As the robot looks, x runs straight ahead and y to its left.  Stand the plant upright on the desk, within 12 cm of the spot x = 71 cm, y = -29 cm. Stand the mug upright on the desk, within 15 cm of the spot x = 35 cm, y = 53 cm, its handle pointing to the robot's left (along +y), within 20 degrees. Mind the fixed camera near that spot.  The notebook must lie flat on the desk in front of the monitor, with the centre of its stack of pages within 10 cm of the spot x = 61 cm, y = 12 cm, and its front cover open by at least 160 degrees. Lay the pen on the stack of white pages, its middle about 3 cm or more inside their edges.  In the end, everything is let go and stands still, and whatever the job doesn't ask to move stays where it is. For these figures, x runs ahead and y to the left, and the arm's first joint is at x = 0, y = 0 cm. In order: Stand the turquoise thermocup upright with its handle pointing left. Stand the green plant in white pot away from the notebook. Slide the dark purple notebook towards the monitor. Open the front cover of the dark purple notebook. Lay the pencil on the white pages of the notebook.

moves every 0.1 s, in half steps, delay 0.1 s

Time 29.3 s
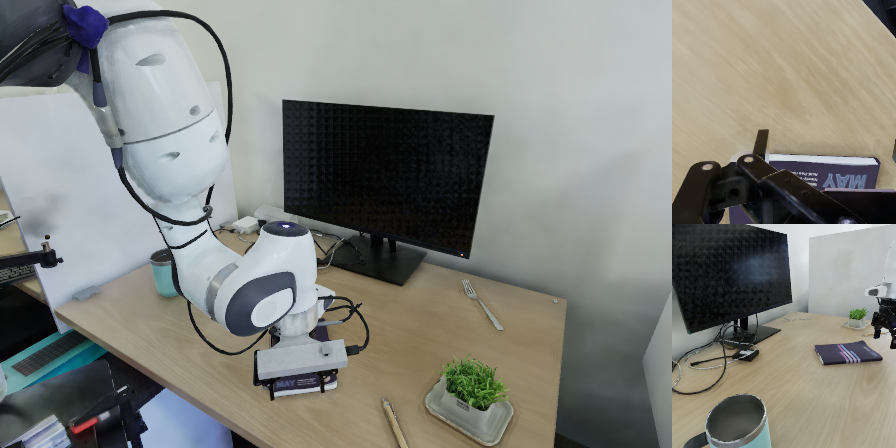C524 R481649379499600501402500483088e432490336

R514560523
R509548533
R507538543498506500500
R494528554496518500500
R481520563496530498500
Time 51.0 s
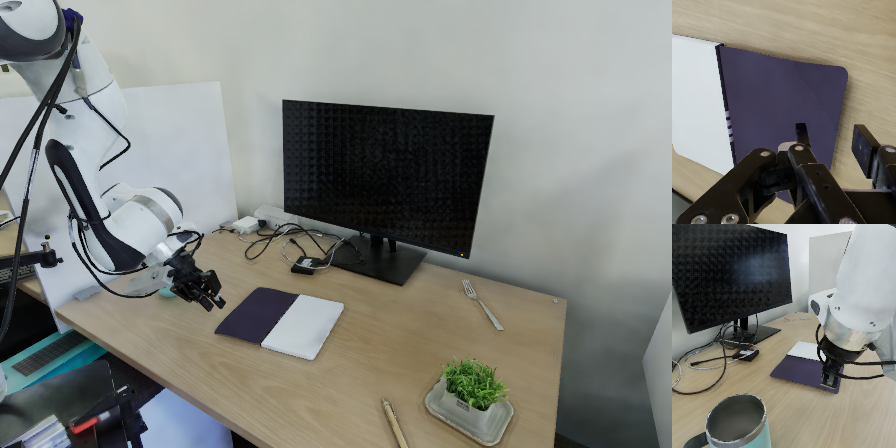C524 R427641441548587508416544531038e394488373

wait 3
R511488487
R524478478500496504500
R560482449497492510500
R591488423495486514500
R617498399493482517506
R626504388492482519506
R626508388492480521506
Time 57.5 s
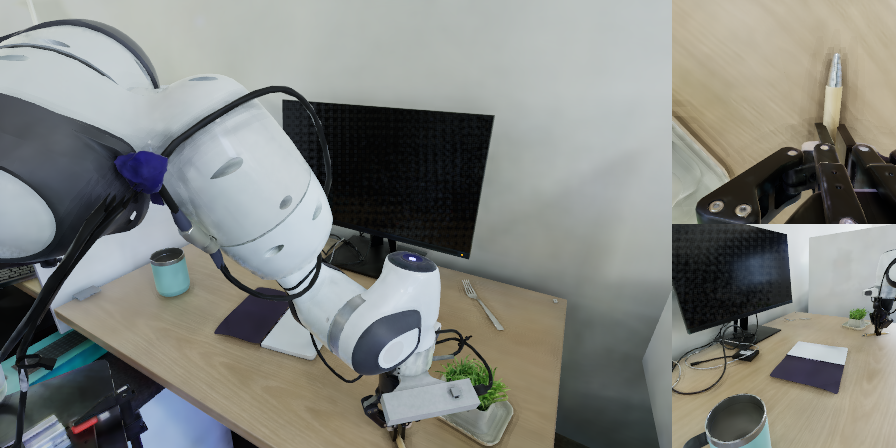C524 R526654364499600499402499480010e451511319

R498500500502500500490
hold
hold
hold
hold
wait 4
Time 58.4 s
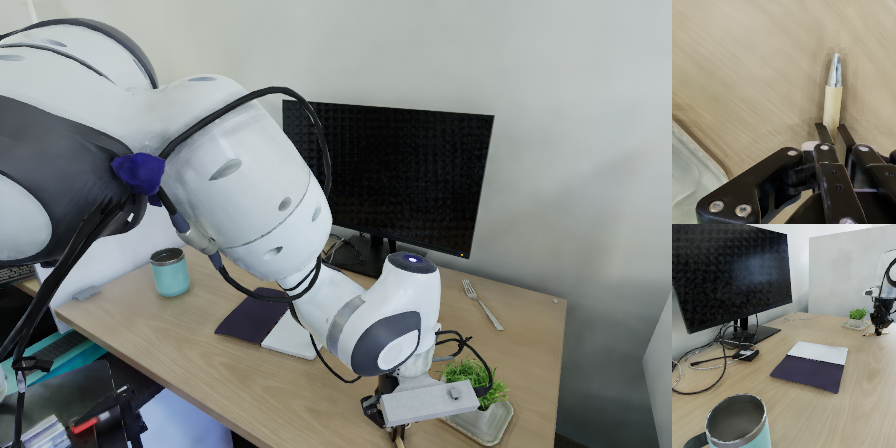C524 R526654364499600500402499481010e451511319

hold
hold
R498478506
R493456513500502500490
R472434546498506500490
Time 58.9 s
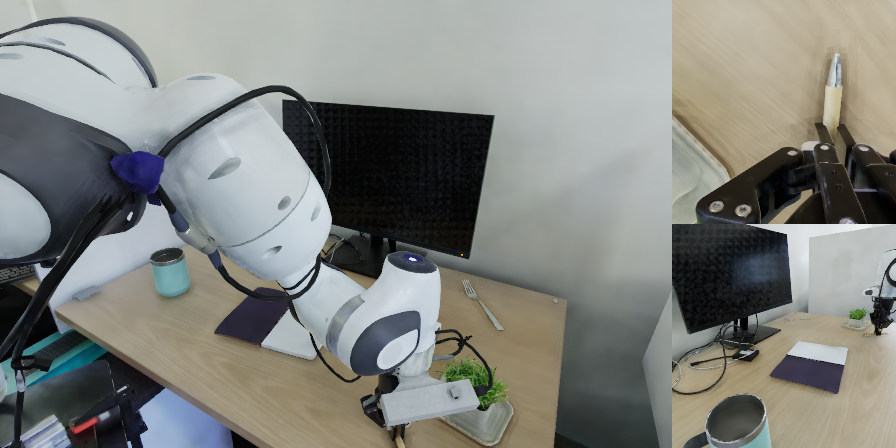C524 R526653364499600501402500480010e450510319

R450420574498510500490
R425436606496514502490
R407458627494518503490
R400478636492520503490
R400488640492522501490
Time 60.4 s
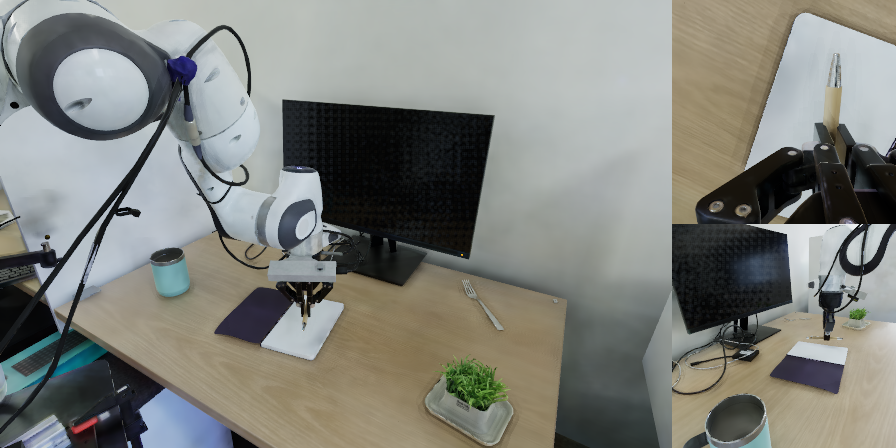C524 R482640431499600502400499505010e437500351

R503560536494508500490
R512558525494508500490
R516554519496506498490
R519550516496506496490
R519538516496506496490
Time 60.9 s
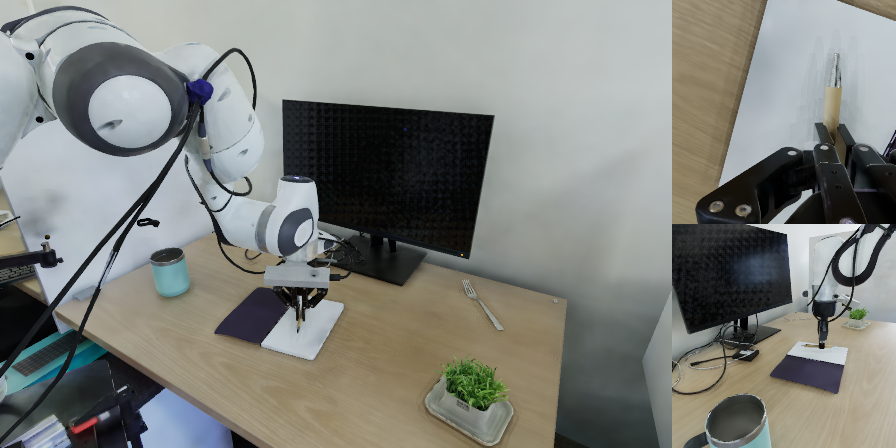C524 R478648436497600501400497507010e438505356

R519530518497504494490
R518522520497504494490
R517518517497504494490
R517518517497504494490
R515518515496504496490
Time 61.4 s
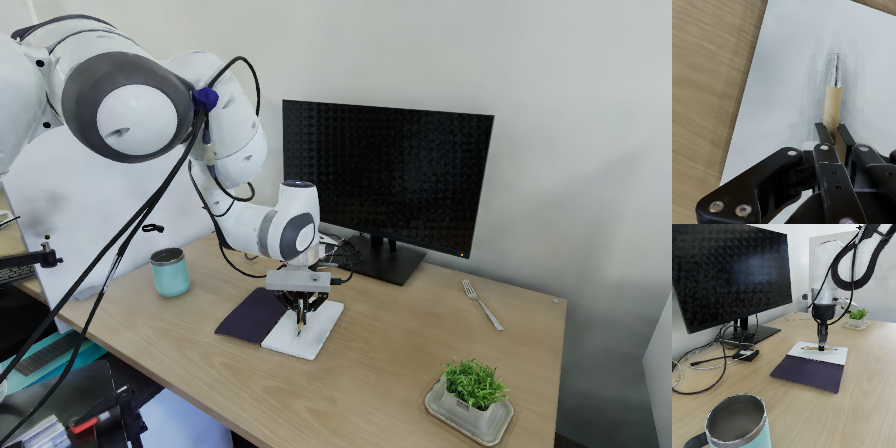C524 R479650436497600501400497507010e439507358

R513516513498504496490
R507512509
R506508502
hold
hold
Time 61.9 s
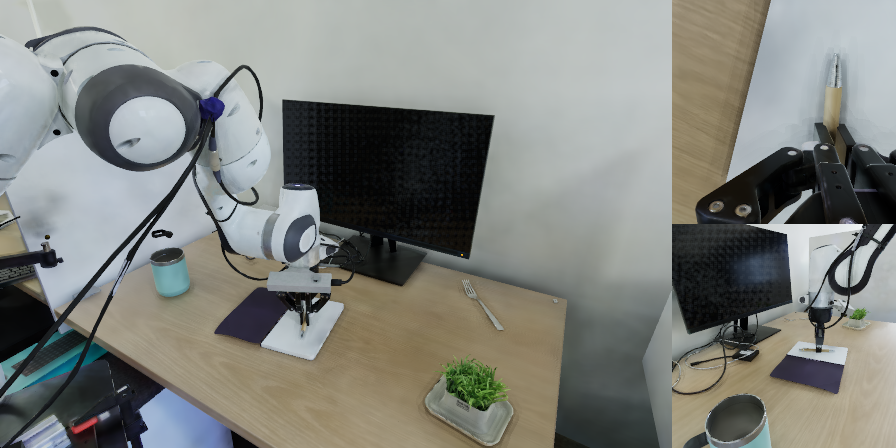C524 R481652438500600500400500509010e440510360

R498498496
R498498496
R496498498
R496498498
R496498498
R496498498
R496498498
R496498498
R496498498
R496498496
R496498496
R496498498
R496498498
R496498498
R498498498498500502522
R498498498498500500522
R498498498500500500521
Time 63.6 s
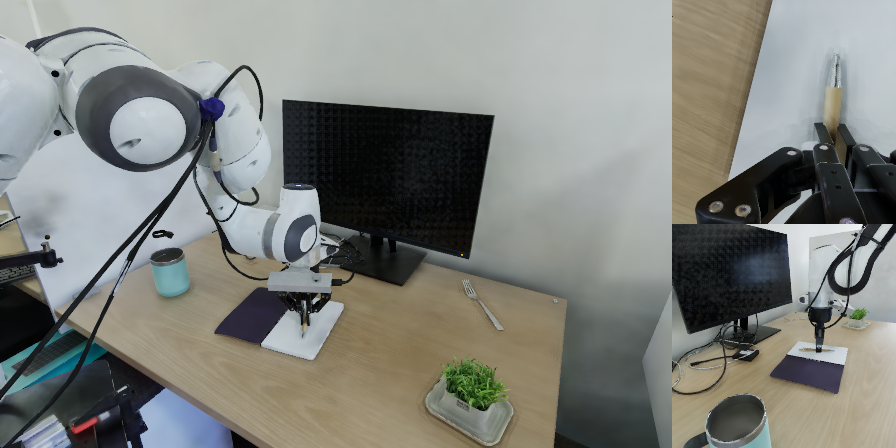C524 R481652438499600500400499509015e440510360

R502496500500500500512
R502496500
R502496500
R502496500
R502498500
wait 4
R502476500
R502452500
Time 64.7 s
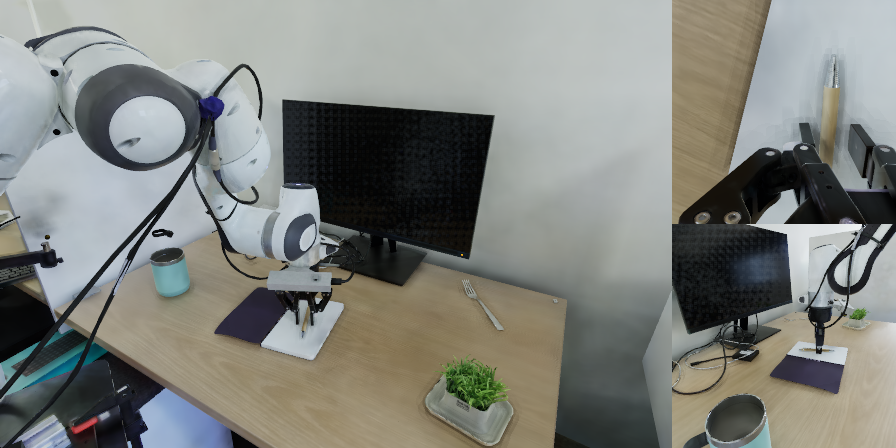C524 R480652438499600499400500509032e440510360

R493410491
R483376483
R467360463
R456358446
R455382442
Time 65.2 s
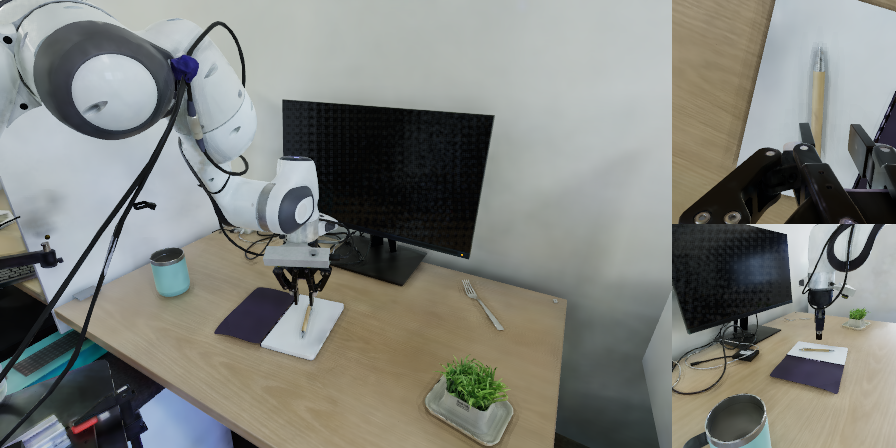C524 R480635438500600499401500511032e434500355

R458408444
R471446459
R482476474
R489494487
R492502495504496504500
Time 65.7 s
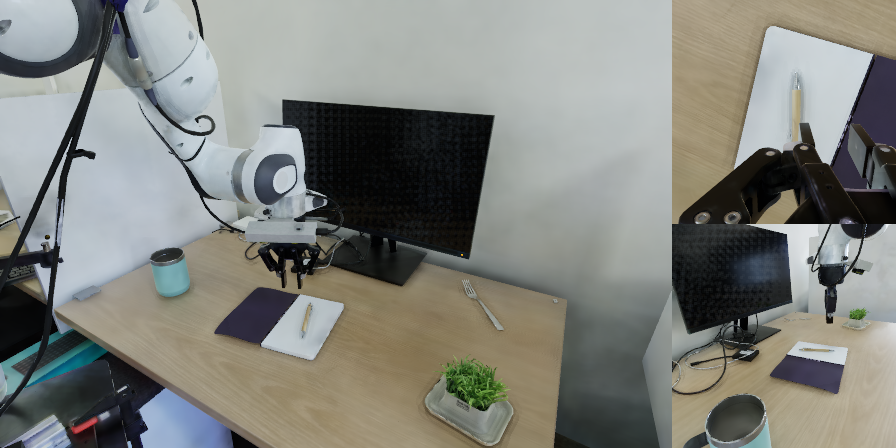C524 R475620431501600498401501511032e424487348

R496500500504496502500
R500498502506496502500
R500498504504496502500
R502498504
R501500506
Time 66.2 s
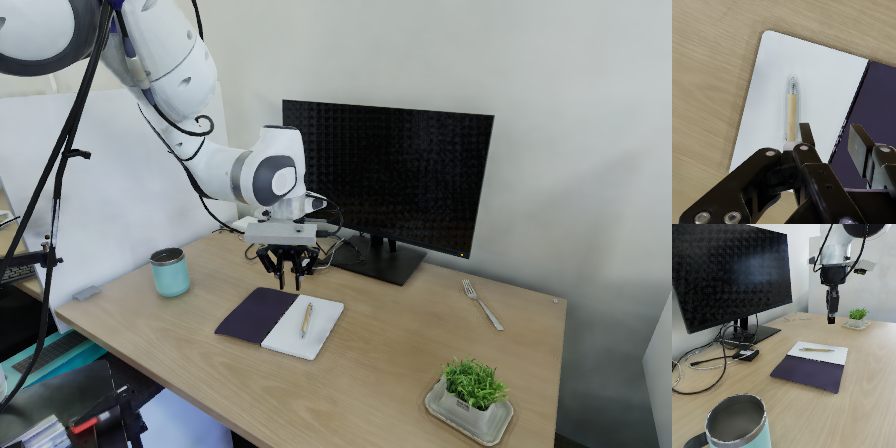C524 R474620430499600498400499509032e424487347

R500500506
R500500504
hold
hold
hold
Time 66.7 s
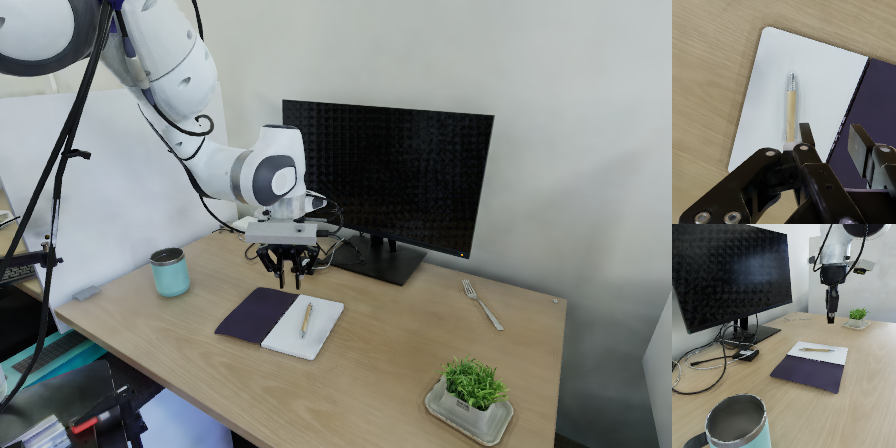C524 R474620430499600499400499509032e424487347

hold
hold
hold
hold
hold
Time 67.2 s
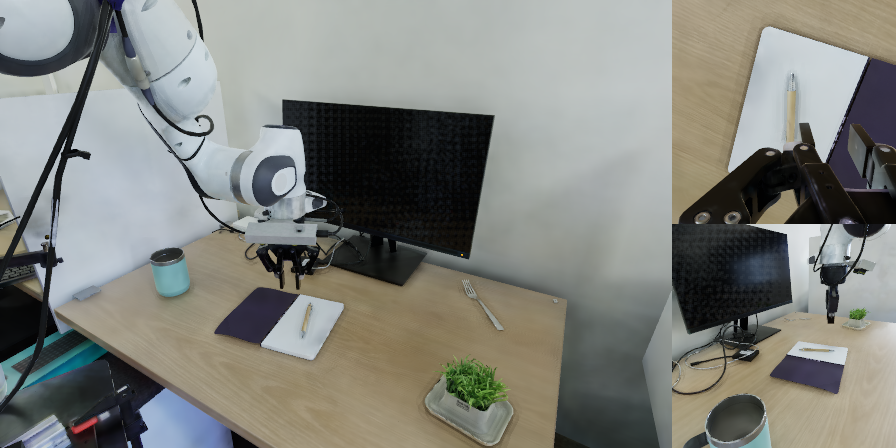C524 R474620430499600499400499509032e424487347

hold
hold
hold
hold
hold
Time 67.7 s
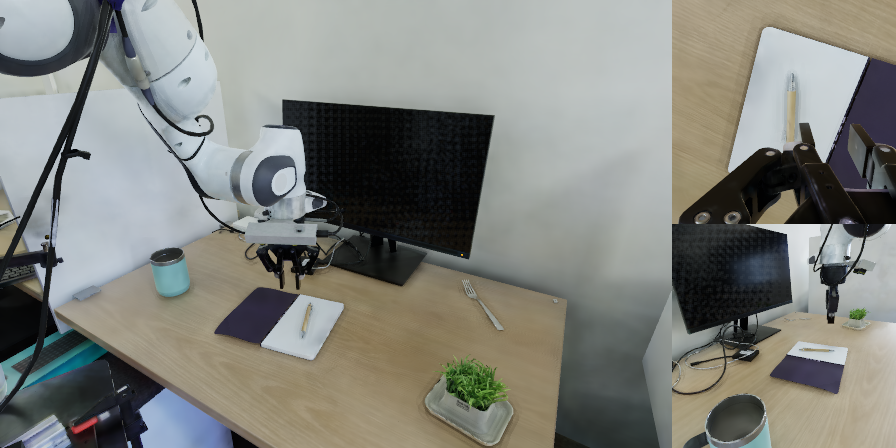C524 R474620430499600499400499509032e424487347

done
